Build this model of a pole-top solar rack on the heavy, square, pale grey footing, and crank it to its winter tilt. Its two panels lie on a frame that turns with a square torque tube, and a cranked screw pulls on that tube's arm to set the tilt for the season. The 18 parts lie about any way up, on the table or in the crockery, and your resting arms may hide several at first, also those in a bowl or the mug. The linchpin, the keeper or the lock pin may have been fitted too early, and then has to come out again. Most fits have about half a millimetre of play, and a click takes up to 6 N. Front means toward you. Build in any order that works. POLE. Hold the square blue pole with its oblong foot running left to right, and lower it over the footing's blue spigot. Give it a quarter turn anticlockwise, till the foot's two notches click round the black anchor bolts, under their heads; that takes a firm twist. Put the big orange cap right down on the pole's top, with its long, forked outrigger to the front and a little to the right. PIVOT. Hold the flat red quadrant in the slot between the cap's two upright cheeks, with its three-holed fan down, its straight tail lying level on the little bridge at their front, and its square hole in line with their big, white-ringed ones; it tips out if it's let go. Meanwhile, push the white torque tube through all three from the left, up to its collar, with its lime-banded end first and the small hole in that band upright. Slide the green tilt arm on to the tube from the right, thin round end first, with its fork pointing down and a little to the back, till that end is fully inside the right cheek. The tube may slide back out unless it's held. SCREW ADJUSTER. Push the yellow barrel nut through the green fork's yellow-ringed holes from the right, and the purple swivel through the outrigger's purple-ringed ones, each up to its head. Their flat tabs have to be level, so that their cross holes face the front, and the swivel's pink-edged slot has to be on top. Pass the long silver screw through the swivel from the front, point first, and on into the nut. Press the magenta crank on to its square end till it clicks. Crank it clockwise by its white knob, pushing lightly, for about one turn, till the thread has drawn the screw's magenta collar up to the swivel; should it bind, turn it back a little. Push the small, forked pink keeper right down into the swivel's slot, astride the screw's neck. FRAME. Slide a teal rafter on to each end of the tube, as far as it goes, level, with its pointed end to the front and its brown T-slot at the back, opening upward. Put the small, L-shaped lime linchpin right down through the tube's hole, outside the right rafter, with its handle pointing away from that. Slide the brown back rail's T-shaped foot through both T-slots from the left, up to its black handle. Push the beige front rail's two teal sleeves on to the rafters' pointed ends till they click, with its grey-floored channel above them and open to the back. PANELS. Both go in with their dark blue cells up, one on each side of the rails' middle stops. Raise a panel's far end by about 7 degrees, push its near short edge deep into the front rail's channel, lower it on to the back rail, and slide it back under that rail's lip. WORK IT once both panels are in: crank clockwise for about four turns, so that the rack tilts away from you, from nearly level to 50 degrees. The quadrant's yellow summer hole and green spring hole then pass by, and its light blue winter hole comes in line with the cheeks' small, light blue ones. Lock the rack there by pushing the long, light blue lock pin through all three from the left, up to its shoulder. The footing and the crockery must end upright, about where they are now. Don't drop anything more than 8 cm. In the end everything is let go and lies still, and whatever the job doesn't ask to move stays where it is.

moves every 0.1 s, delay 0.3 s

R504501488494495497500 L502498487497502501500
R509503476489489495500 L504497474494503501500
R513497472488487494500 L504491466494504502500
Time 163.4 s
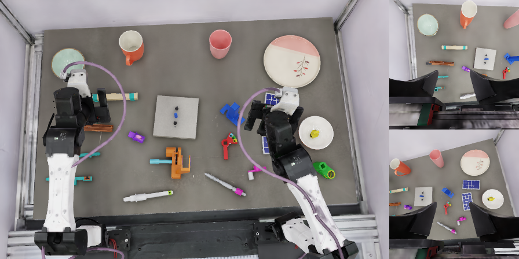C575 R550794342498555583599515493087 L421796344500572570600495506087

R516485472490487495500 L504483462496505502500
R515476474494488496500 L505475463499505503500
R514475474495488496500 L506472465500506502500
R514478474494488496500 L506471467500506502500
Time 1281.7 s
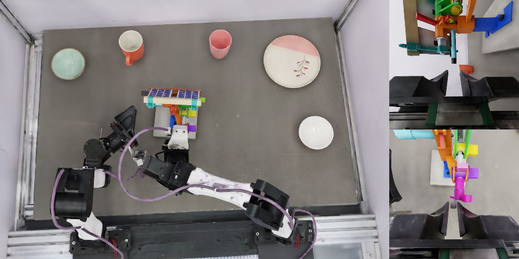C575 R485836322502563577600499498019 L449825352572501570499600500032

R500499500500500500495
R500499500500500500495
R500499500500500500495
R500499500500500500509
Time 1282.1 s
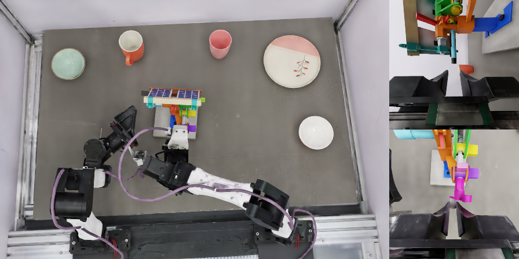C575 R485836322502563577600499498016 L449825352572501570499600500032

hold
hold
hold
R503499501
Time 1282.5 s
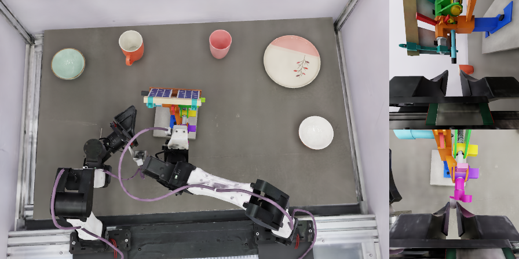C575 R485836322502563577600499498015 L449825352572501570499600500032

R506500501
R511499501
R516498500
R519495500
R518490500
R512490500
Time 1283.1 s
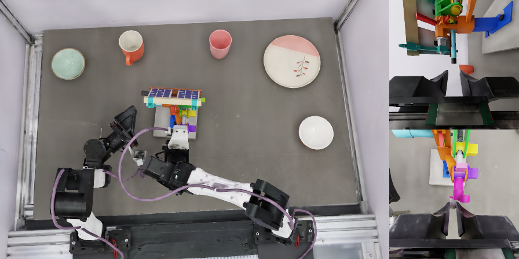C575 R486836322503564577600497498016 L449825352572501570499600500032

R510488500
R510486500
R509483501502500502500
R509480501502500503500
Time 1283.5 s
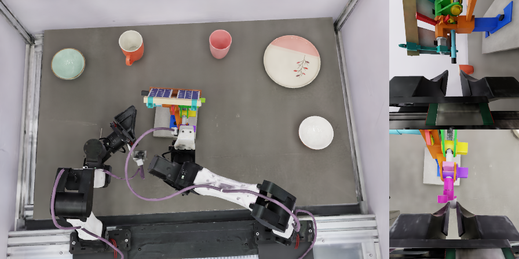C575 R491836322504564577600496498016 L449825352572501570499600500032

R506483501502500503500
R505486502502501503500
R503489502502501502500
R503491502502501502500
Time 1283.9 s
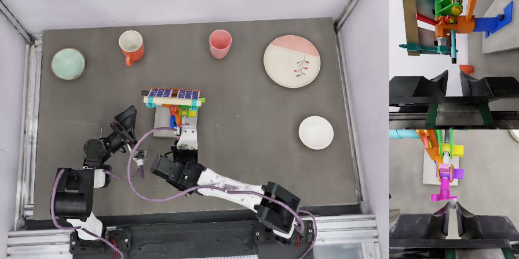C575 R493834322504564577600497498016 L449825352572501570499600500032

R502491503502501502500
R502491503502501503500
R502491503502501502500
R502492502
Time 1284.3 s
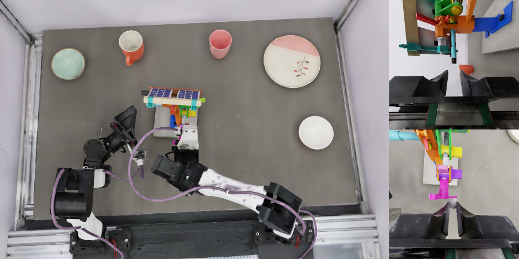C575 R493833321503564577600497498016 L449825352572501570499600500032

R501495502
R500498502
R500501502
R500501502
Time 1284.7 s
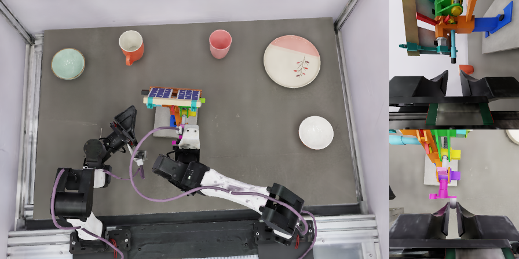C575 R494830321502564577600499498016 L449825352572501570499600500032

R500501502
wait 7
R500501501500500500520
R500501501500500500520
R500502500500500500516
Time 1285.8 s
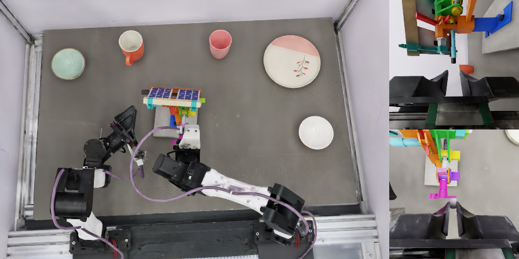C575 R494830322503563577600499498016 L449825352572501570499600500032

R500504496
R500505494498498499500
R500505494497498498500
R500504495498498499500
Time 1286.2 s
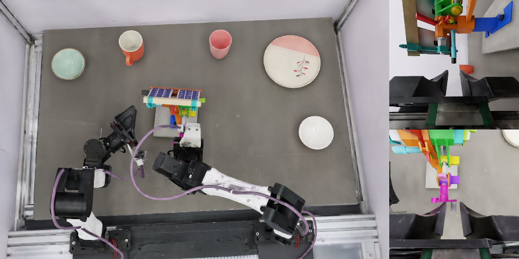C575 R494829324503561579600501496036 L449825352572501570499600500032

R500502496
R500502497
R500501497
R499500498
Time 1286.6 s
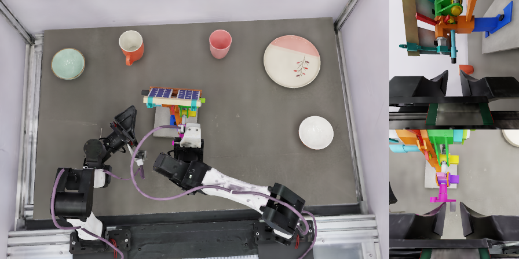C575 R494830323503562579600499496036 L449825352572501570499600500032

R499500498
hold
hold
hold
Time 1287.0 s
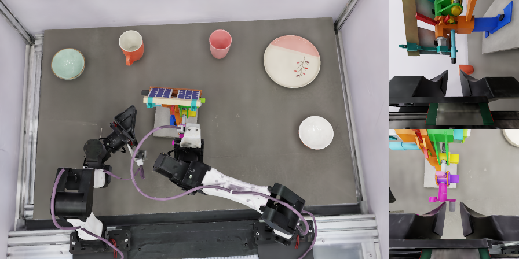C575 R494830323503562578600499497036 L449825352572501570499600500032

R505494491499501499500 L496499495
R509489483499501498500 L492498491500502500500
R511483478 L487497488
R510477476 L486493485501503500500
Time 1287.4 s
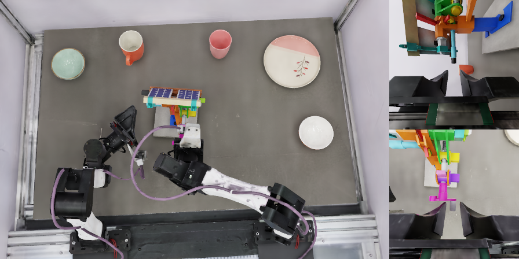C575 R494831323503563578600499497036 L449825352572501570499600500032

R507479485501503502500 L493490487502504500500
R507479489502503502500 L496488487503504500500
R505481491502504502500 L498489488502505500500
R504479491503503502500 L496491487501504500500
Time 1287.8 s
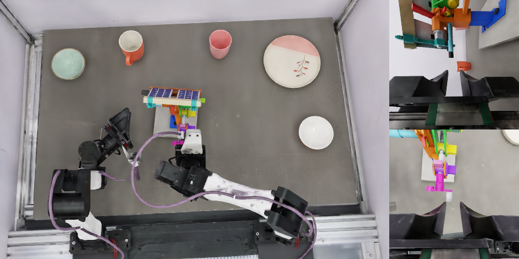C575 R497828316503565576600495500036 L444827350570503571499600497032

R501479494503503503500 L498491489502504500500
R500478496504503504500 L499492490501503500500
R499479498504503504500 L499495491
R498479498505502504500 L497494492
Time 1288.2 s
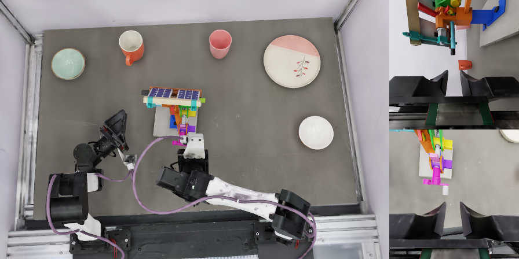C575 R499826312505566575600494500036 L441825348571502571499600499032

R497478498505502504500 L496493492
R497477498505502505500 L497495492500502500500
R497478499505502505500 L499496492
R498481501505503504500 L501497492
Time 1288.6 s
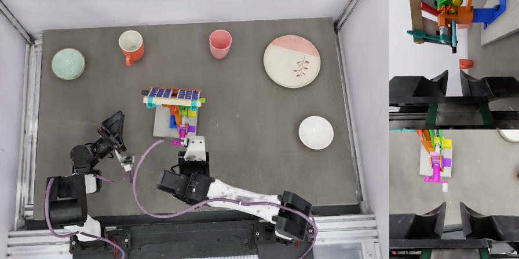C575 R499824310504566575600494500036 L439824347571501571498600500032

R498483503505503504500 L502497494
R498485504505503504500 L503497494
R497486504505503503500 L504498494
R497486504505502503500 L504497495
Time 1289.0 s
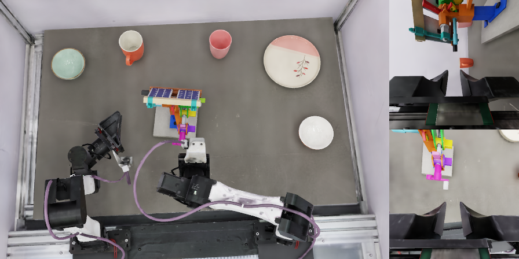C575 R499822308503566575600495500036 L438824346570501571498600500032

R497487504504502503500 L503497495
R499492503503501502500 L503497496
R501496502 L502499497
R501498501 L501502498
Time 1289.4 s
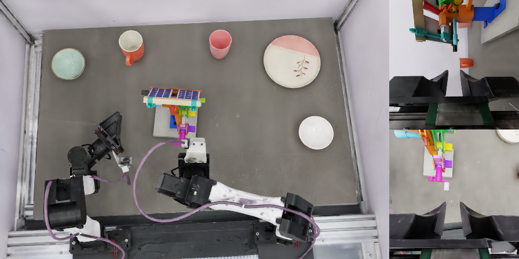C575 R498820309503564577600498499036 L438823346571501570498600500032

L500502499
hold
R500502500
R500502500
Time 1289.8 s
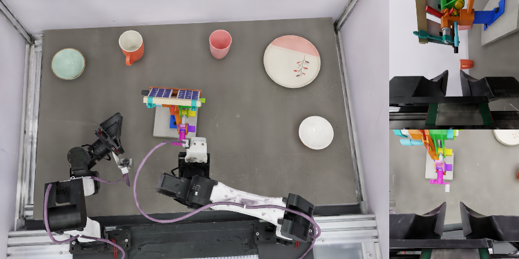C575 R499819310502563578600499498036 L439823345572501569499600500032

hold
hold
hold
R500502500
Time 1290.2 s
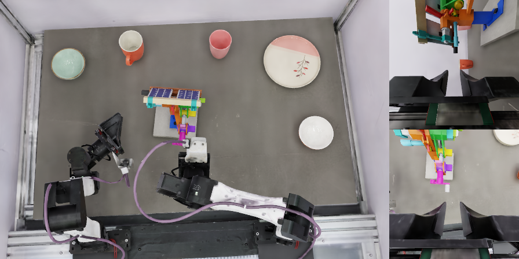C575 R499818310502563578600499498036 L439823345572502569499600499032

hold
hold
hold
hold
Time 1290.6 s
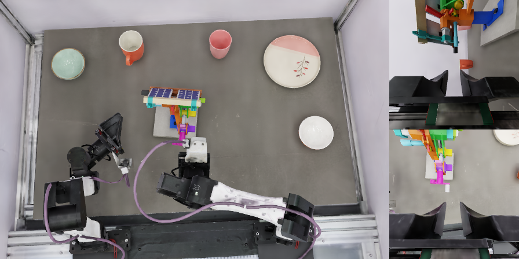C575 R499818310502563578600499498036 L439823345572502569499600499032

hold
hold
hold
hold
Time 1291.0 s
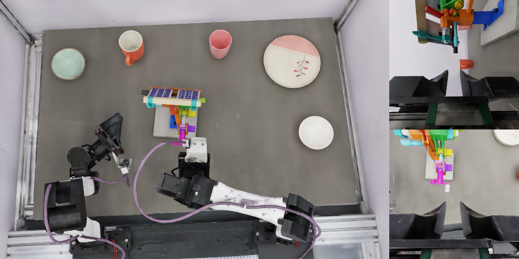C575 R499818310502563578600499498036 L439823345572502569499600499032

R500502499
R500502499
R500502499
done
